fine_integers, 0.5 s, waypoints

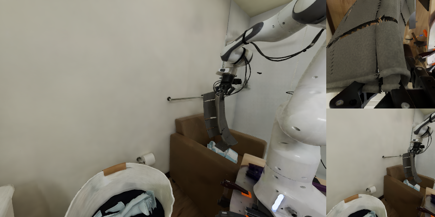R 316 -320 351, 8 34 -94, -97 23 0, 23. Camera 111 537 446, 65 -73 -22, -74 -67 1
31569,-31963,35064,-17628,22257,3187,2294

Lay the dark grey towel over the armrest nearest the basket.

31657,-32263,34951,-17610,22436,3122,0
